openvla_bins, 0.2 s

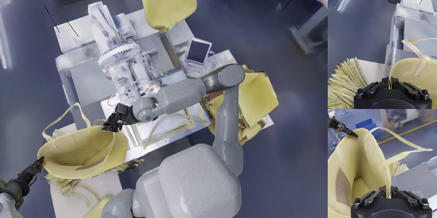R -301 95 889, -75 32 58, -2 -88 47, 12. L -574 232 849, -12 -36 93, 86 -51 -9, 8. Camera 1594, 0 -26 -97

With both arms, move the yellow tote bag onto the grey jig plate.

132 129 127 127 125 118 13 139 139 124 127 125 119 0
